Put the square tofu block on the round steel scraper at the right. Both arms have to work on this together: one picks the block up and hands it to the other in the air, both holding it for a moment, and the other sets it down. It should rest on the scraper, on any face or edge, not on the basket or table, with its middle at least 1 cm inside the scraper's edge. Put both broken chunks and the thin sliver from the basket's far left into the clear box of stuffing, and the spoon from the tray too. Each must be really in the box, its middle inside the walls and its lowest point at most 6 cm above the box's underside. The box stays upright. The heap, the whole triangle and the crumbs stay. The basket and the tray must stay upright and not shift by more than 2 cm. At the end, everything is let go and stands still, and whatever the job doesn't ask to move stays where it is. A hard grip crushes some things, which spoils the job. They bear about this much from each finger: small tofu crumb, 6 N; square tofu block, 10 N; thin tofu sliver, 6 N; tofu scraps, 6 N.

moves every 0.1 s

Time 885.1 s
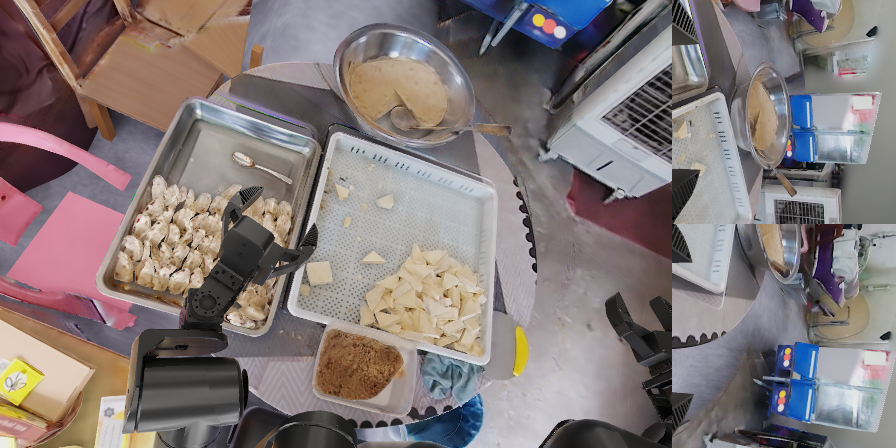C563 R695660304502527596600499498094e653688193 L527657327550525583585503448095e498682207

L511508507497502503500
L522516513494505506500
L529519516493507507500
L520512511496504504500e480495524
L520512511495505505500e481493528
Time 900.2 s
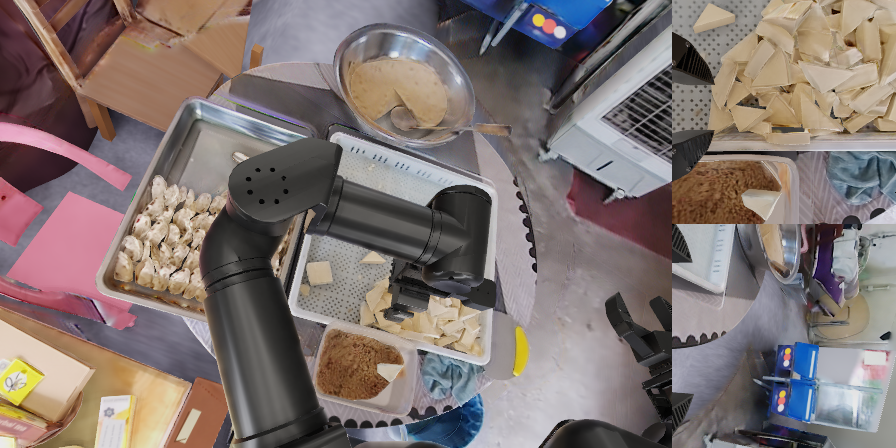C563 R695660304502527596600499498094e653688193 L585700298510599498477500403039e510616302

L489501531
L487502536500502500500
L491501524
L490501525
L492502529500502501500e496488498
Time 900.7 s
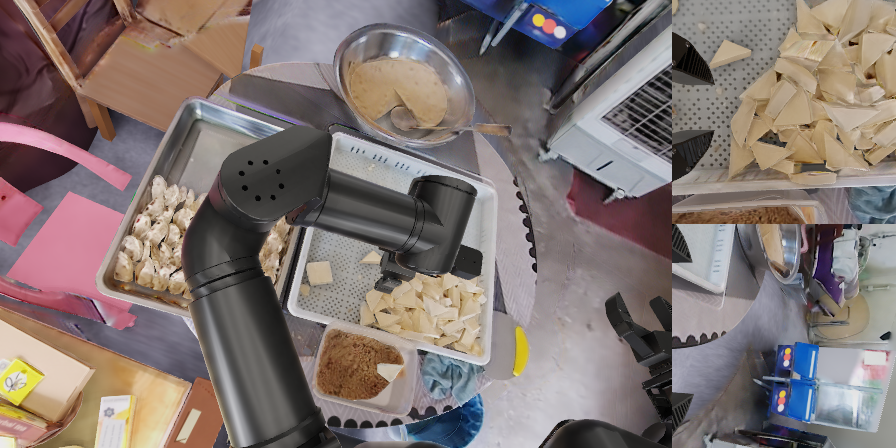C563 R695660304502527596600499498094e653688193 L581701312510599497474500404039e505609300

L488502537e495489498
L491501525
L492501525500501500508
L492502530500502500508
L488502537500501500506
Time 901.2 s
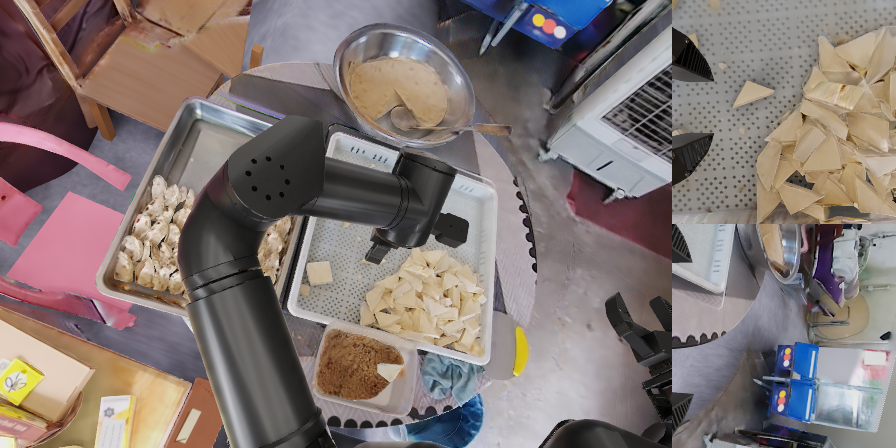C563 R695660304502527596600499498094e653688193 L577702328510599497470500405045e504606300

L492501524
L492501525
L492502530500502500500
L489503537
L492502524
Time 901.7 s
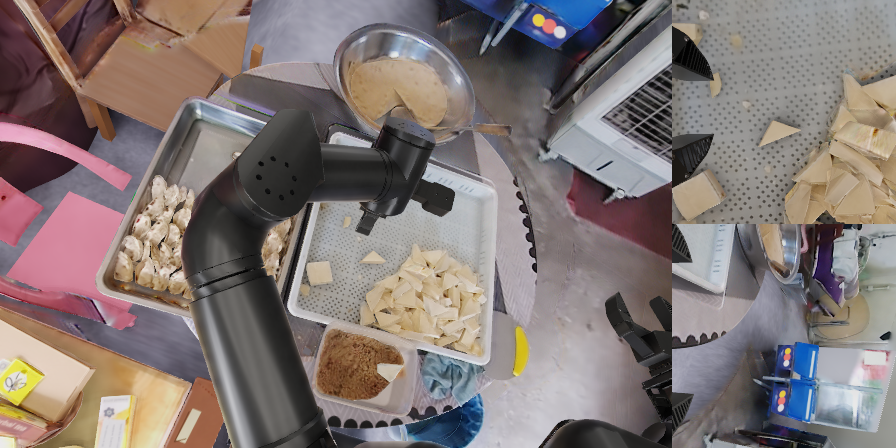C563 R695660304502527596600499498094e653688193 L573703343510599497468500405046e505607300

L493502524500501500500
L494502529e506512503
L490504535500501501500e508515503
L495503523
L497506523500501499500
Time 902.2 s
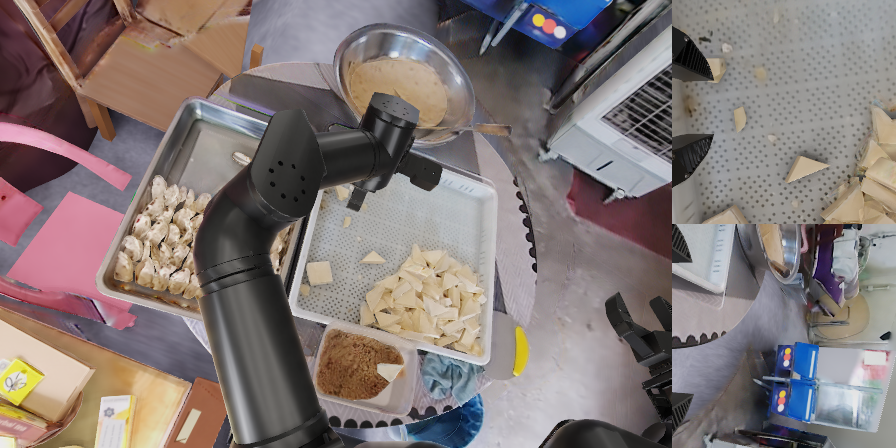C563 R695660304502527596600499498094e653688193 L569705356509600497466500406046e509612301

L496510528
L493513531
L495509521499500500500
L499512511
L502516506
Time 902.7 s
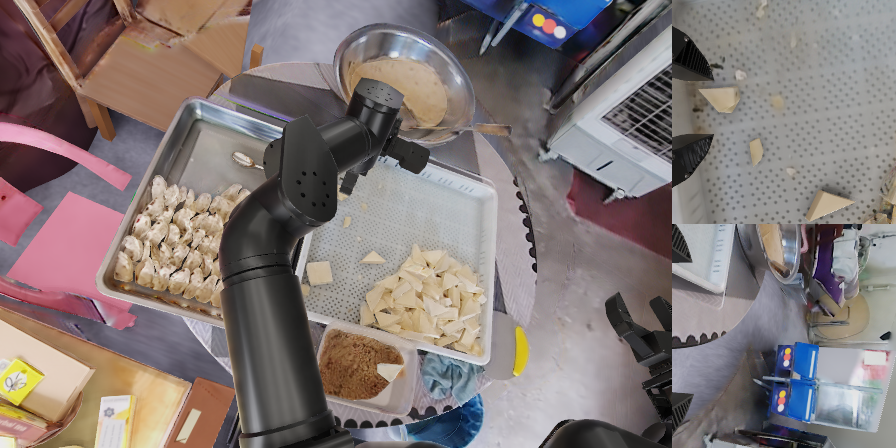C563 R695660304502527596600499498094e653688193 L567711367509600497465500407046e516618303

L502518503
L502514503
L502511502
L503508501
L502507501
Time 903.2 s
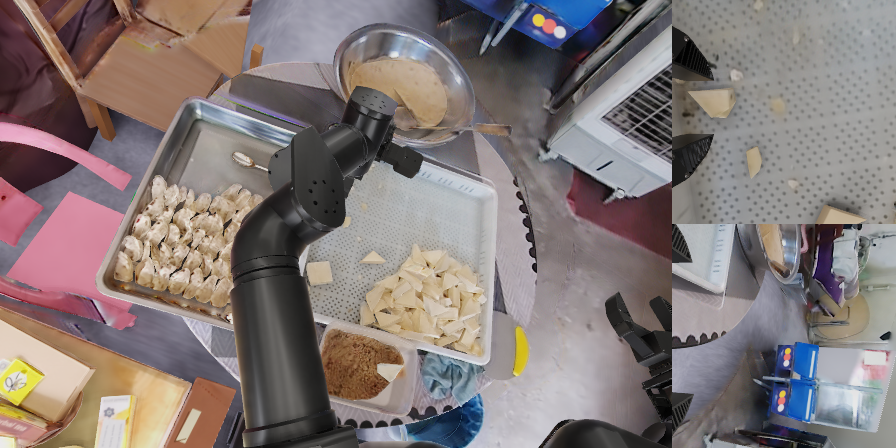C563 R695660304502527596600499498094e653688193 L567717368509600496465500406046e519623303

L503506502
L502506501
L503506501
L502504501
L503502500
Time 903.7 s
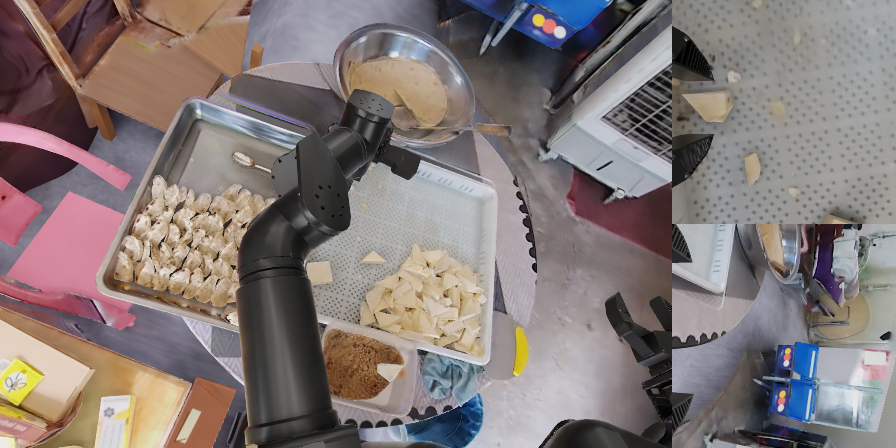C563 R695660304502527596600499498094e653688193 L567720369509600496465500406046e522625303

L502500499
L503499499
L503499499
L502499500
hold
